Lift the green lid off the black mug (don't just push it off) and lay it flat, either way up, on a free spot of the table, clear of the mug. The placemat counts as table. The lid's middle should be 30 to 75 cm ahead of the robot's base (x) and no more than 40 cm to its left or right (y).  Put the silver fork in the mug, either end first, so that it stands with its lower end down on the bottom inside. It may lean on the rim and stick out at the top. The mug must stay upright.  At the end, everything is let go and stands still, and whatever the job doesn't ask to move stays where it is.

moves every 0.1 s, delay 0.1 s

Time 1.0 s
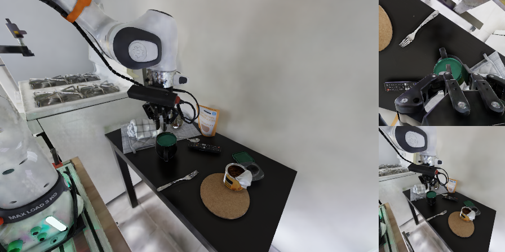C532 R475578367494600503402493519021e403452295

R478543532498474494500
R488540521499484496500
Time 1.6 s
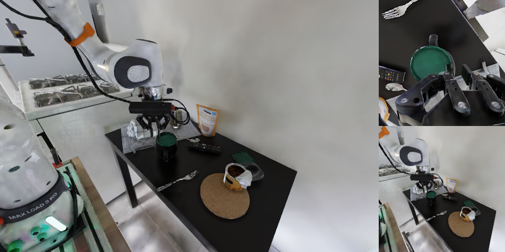C532 R467592376499600500400499494021e410452306

R504499503
R504498503
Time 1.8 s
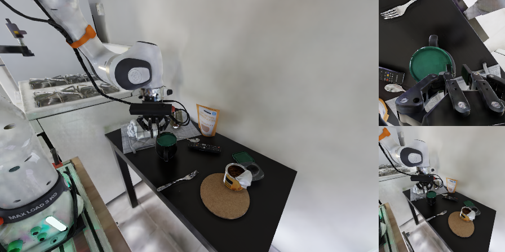C532 R467594376499600499400499494021e411452308

R504498502
R503498502
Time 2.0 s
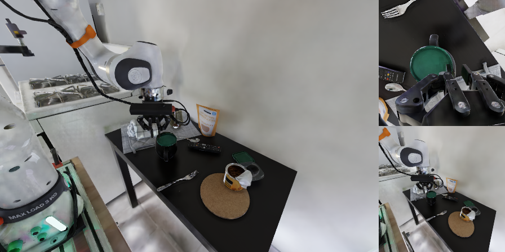C532 R467593376499600500400499493021e411452308

R503498501
R502498500
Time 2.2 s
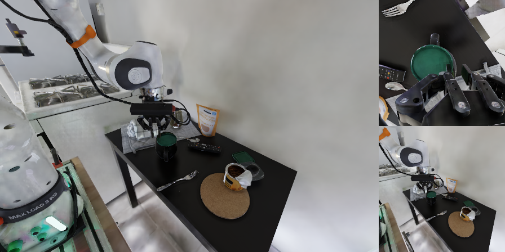C532 R468593377499600500400499492021e411452308

R502499500
hold
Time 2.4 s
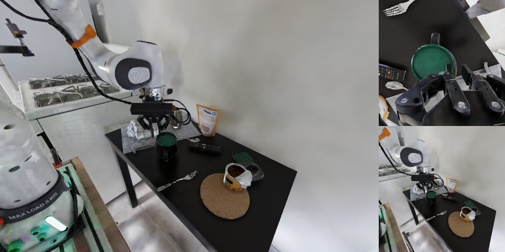C532 R468593377500600500400500492021e411452308

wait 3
R501503499
R501506499
R502510499
R502515500
